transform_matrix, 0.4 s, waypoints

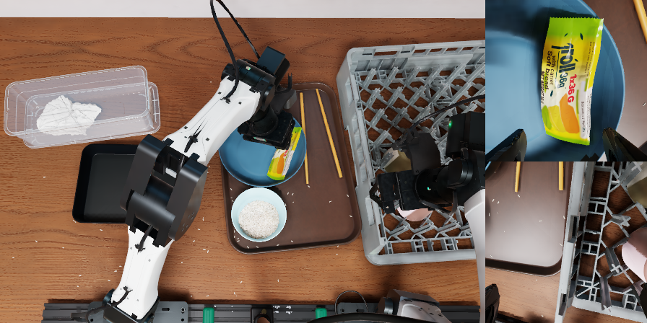R 231 -247 182, 21 22 -95, 19 -97 -18, 91. L 366 -33 90, -9 -35 -93, -38 -85 35, 49. Camera 26 39 914, 34 0 -94, 0 -100 0
right matrix: 0.961 0.185 0.206 0.231 0.140 -0.966 0.216 -0.247 0.239 -0.179 -0.954 0.182; gripper: 0.091
left matrix: 0.921 -0.379 -0.093 0.366 -0.387 -0.855 -0.346 -0.033 0.051 0.354 -0.934 0.090; gripper: 0.049

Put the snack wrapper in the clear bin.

left matrix: 0.914 -0.393 -0.100 0.368 -0.402 -0.848 -0.344 -0.050 0.051 0.354 -0.934 0.037; gripper: 0.056
